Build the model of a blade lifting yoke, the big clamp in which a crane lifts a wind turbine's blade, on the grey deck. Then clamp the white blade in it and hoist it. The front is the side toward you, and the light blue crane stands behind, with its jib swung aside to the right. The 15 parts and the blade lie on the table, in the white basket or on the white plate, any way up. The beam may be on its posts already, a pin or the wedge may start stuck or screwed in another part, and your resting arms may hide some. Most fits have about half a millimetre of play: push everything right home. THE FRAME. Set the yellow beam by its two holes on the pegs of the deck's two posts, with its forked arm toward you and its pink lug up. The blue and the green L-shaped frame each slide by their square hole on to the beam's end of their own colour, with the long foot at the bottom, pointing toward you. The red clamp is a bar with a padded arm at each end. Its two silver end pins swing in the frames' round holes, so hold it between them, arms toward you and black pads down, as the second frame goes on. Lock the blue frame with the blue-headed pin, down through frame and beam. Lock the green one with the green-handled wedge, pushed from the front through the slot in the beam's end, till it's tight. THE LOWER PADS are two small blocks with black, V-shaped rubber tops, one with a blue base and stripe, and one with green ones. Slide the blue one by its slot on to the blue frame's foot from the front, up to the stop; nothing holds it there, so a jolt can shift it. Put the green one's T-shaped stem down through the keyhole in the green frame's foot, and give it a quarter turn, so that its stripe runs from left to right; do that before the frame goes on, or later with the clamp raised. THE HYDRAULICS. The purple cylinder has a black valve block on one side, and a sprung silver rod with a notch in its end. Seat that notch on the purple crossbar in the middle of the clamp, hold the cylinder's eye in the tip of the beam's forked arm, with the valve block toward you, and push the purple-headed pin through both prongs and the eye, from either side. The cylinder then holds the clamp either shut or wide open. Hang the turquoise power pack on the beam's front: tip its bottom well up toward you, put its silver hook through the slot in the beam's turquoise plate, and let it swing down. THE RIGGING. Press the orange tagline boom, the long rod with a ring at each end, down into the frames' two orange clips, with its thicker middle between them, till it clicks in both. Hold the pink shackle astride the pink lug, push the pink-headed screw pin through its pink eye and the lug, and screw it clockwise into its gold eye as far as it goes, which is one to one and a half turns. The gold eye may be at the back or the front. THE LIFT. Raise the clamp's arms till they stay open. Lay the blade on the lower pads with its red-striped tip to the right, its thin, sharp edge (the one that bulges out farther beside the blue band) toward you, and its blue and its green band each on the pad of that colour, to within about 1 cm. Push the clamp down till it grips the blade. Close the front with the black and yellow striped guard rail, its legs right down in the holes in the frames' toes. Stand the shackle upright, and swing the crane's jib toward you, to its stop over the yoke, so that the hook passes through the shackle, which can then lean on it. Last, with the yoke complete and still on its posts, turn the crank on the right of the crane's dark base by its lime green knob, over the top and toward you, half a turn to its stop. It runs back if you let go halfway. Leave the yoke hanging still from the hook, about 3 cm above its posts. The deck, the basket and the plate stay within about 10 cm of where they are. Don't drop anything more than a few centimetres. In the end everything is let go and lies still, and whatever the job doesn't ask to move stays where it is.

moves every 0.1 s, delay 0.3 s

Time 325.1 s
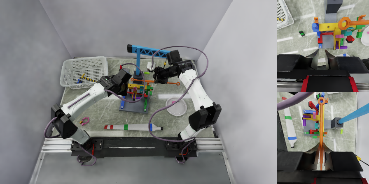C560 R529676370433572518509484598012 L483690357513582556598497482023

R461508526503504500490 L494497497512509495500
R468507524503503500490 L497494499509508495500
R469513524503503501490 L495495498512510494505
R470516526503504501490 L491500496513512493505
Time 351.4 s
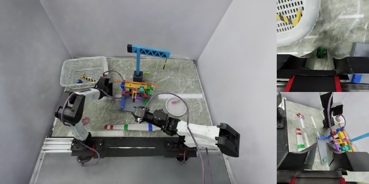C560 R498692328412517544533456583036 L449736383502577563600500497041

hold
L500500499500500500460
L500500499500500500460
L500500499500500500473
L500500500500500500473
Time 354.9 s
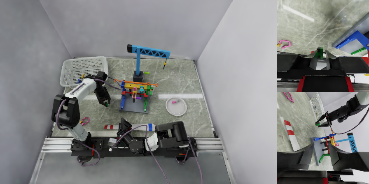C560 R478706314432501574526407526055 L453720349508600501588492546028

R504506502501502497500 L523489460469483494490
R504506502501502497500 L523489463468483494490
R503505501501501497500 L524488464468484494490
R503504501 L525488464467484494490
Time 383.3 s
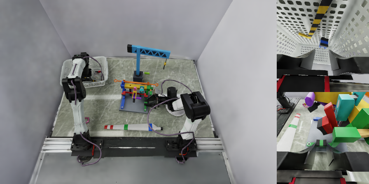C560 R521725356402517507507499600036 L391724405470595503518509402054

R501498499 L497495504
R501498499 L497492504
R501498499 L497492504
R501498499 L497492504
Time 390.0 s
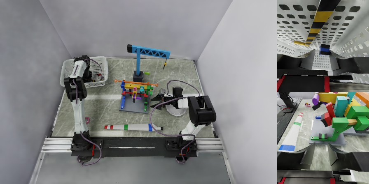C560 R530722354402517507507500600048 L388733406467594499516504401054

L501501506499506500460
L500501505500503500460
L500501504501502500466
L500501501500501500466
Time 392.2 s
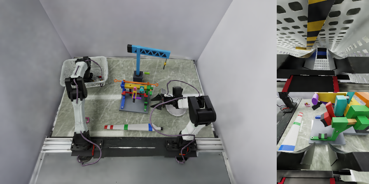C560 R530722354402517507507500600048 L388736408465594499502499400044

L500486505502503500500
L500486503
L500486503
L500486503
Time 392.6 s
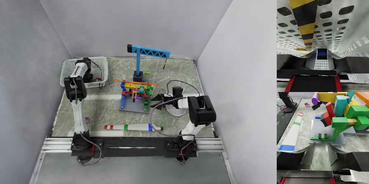C560 R530722354402517507507500600048 L388736408464593501494499400041

L500486503502501500460
L500486503502501500460
L500487503503500500469
L500489503503500500469
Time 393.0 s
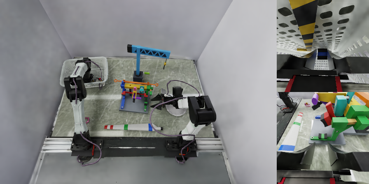C560 R530722354402517507507500600048 L388736408464593501493498400036

L500492502502499500469
L500497501
hold
L500505498
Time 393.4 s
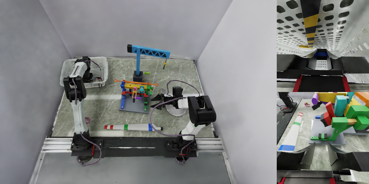C560 R530722354402517507507500600048 L388733409465593504491501400032

L500506498
L500505498
L500505498
L500505498
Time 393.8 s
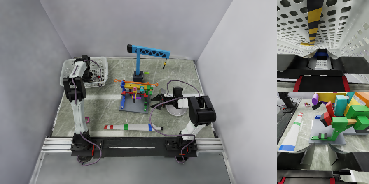C560 R530722354402517507507500600048 L388731410465593505492502400032

L500505498
L500505498
L500505498
L500505498
L500505498
L500505498
L500504498
L500504498
L500504498
L500504498
L500504499
L500504499
L500503499
L500503499
L500503500
L500502500
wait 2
L500498501
L500498501
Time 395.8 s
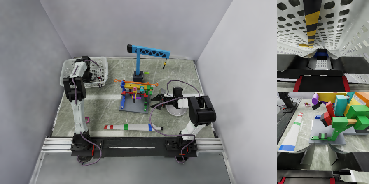C560 R530722354402517507507500600048 L388733409465593504492501400032

L502490501
L503481501502500500490
L504468502505500500490
L504455505509500501490
L506443506513500500490
L508432506516500499490
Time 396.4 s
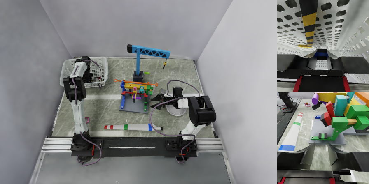C560 R530722354402517507507500600048 L388733408465594502492499400032

L510432502516496494490
L510441497514493490490
L515451493514490484490
L519454491515488480490
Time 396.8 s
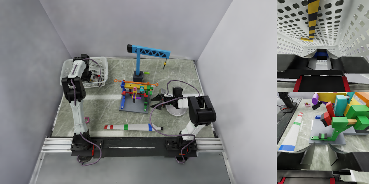C560 R530722354402517507507500600048 L389724408465594507493505400032

L527451487517487478490
L531448483519485477490
L535454476518486478490
L538462475517487479490
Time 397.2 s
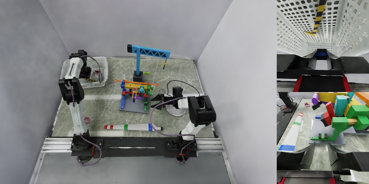C560 R530722354402517507507500600048 L394715406477596513502513401032

L533471484515489482490
L534475488516490483490
L536478488516490483490
L539480485515491484490
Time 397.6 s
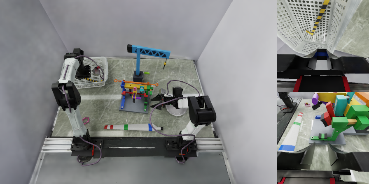C560 R530722354402517507507500600048 L402705396493598520518521404032

L541476485517491484490
L541476487518491484490
L542479484517490483490
L531481494515493487490
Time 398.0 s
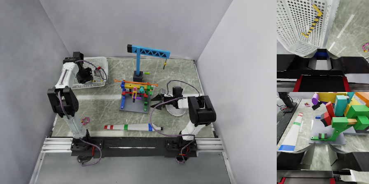C560 R530722354402517507507500600048 L411704387503597525531522408032

L532483495515493487490
L533486493515492486490
L539490484514491484490
L532485492514494487490
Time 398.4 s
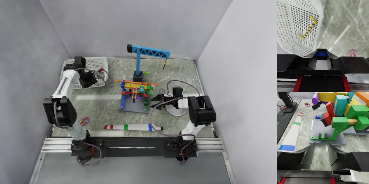C560 R530722354402517507507500600048 L421701378512594533541525413032

L532484495515493487490
L533487495515492486490
L539493486514491484490
L532489493513494487490
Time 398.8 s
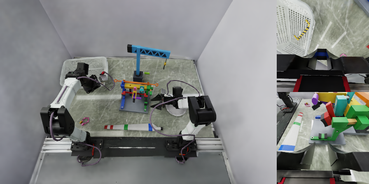C560 R530722354402517507507500600048 L429702370518591538550525417032

L532487496515492486490
L534489497516491485490
L539495489515490483490
L541494486516489482490
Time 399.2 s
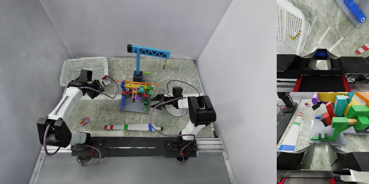C560 R530722354402517507507500600048 L437704362523587544558524422032

L539492491518486481490
L536492494518486482490
L536494496518485480490
L537493498519484479490
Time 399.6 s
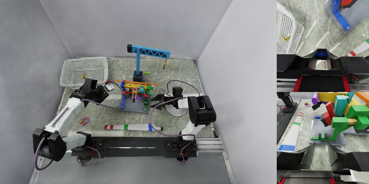C560 R530722354402517507507500600048 L448707353530581551565521427032

L533492501518485479490
L535492501519485477490
L536492503519484475490
L530489506517486478490
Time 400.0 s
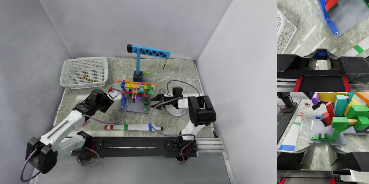C560 R530722354402517507507500600048 L458712344535572559573518434032

L529488507517487476490
L528487510517487475490
L526492509516488476490
L526493508515491477490
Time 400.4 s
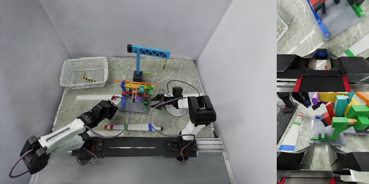C560 R530722354402517507507500600048 L466718338539563567580513441032

L521488513514490477490
L519487515514491478490
L517486518512492481490
L516484520512493483490
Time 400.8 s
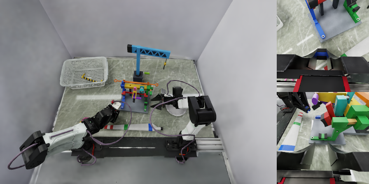C560 R530722354402517507507500600048 L471725336541554573585507447032

L515478520511495484490
L514478520510496486490
L513479519509497488490
L512483518508497490490
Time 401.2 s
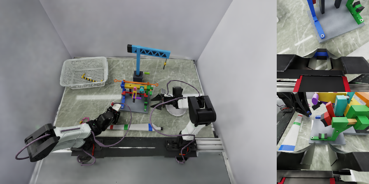C560 R530722354402517507507500600048 L472730337541550577588503452032

L510483516508498491490
L511481516508498491490
L511481517508499491490
L511483516507499492490
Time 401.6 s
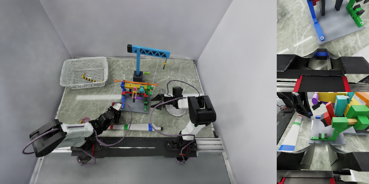C560 R530722354402517507507500600048 L474731339541548578588502453032

L511483515507499492490
L512481515507500492490
L512478514508500492490
L511477514508500492490
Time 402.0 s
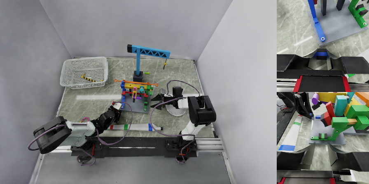C560 R530722354402517507507500600048 L474733341540548578589501454032

L512476513508500492490
L512477513508500492490
L512477513508500492490
L511477513508500492490
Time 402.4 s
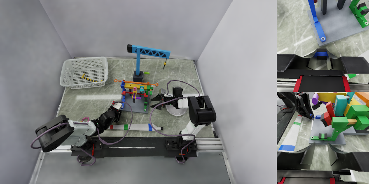C560 R530722354402517507507500600048 L474734341539548578589501454032

L511478511507500493490
L509481509506500494490
L508485507505500495490
L505489505504500496490
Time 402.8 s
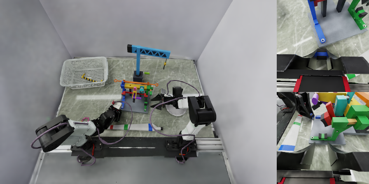C560 R530722354402517507507500600048 L475732342540546579589500455032

L503494502
L501497501
hold
hold
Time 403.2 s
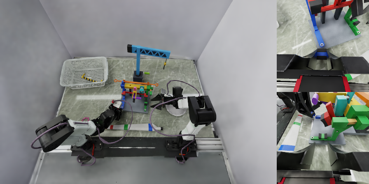C560 R530722354402517507507500600048 L477728344543540581589498454032

L499502499
L499502499
L499502499
L499502499
L499502499
L499502499
L499502499
L499502499
L499502499
L499502499
L498502500
L498501500500497501490
L498501500500495500490
L499502500500491500490
L500503501500489499490
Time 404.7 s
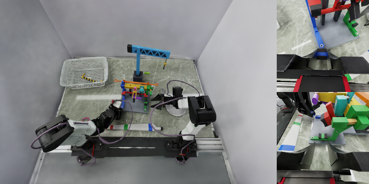C560 R530722354402517507507500600048 L477727345543539582589497455032

L501504501501487499490
L501503502501486499490
L502500504502487498490
L503497506502488497490
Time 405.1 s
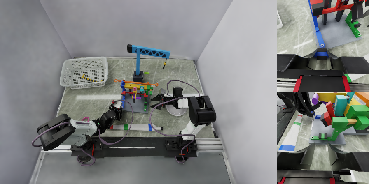C560 R530722354402517507507500600048 L477728344537539584592499460032

L501498506501490497490
L501499504501492497490
L500500502500495498490
L500502500500497499490
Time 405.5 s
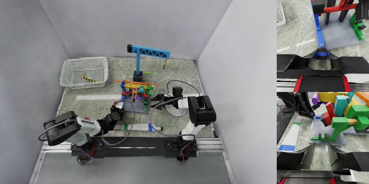C560 R530722354402517507507500600048 L478729345528538588595500469032

hold
hold
hold
hold
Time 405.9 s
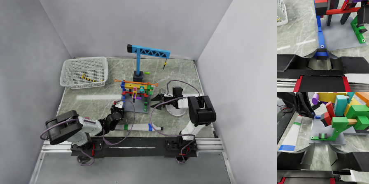C560 R530722354402517507507500600048 L478729346525537590596499474032

hold
hold
hold
hold
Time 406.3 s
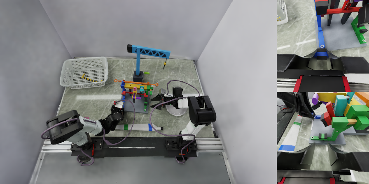C560 R530722354402517507507500600048 L478729345524537590597499475032

L501498501
L501498502
L500498503
L499498503
L499499503
L500499503500500500490
L500499503
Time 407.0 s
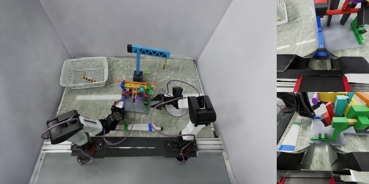C560 R530722354402517507507500600048 L478729346524537590597498475032

L499500503
L498500502
L498501502
L498501502
L498500502
L498500502
L499501501
hold
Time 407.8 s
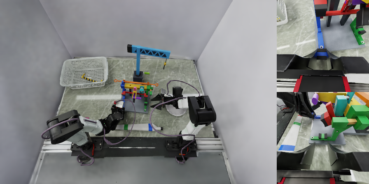C560 R530722354402517507507500600048 L478728346524536590597498475032

hold
hold
hold
hold
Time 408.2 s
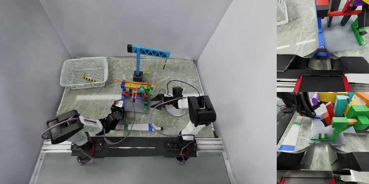C560 R530722354402517507507500600048 L478728347524536590597498475032

hold
hold
L499501501500499501490
L499502501500498501490
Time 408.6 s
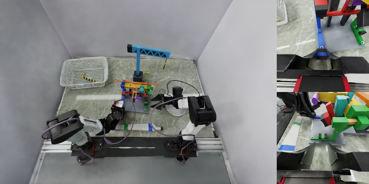C560 R530722354402517507507500600048 L478728347524537590597498475032

L499502502
L500500503500497500490
L500500503500496500490
L500500504500496500490
L500500505500495500490
L500500504500496500490
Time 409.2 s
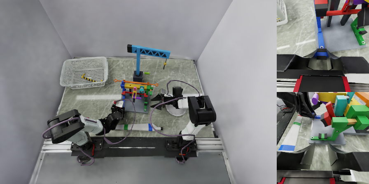C560 R530722354402517507507500600048 L478729347524537590597498475032

L500500504500496500490
L500500503500496500490
L500500503500496500490
L500500503500496500490
